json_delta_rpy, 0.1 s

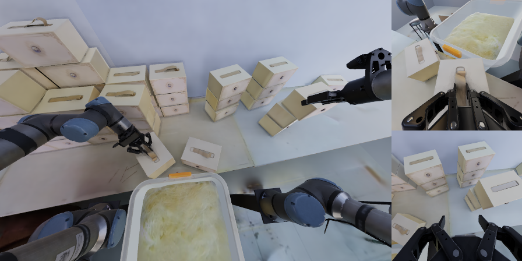R 379 -532 439, 48 0 -87, 0 -100 0, 88. L 304 206 179, -39 -43 -81, -62 77 -12, 26. Camera 89 -22 765, 49 -5 -87, -7 -100 2

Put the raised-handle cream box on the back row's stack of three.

{"left": {"position": {"x": 0.1, "y": 0.4, "z": 21.2}, "rotation": {"roll": 0.0, "pitch": 0.0, "yaw": 0.4}, "grip": 0.00}}
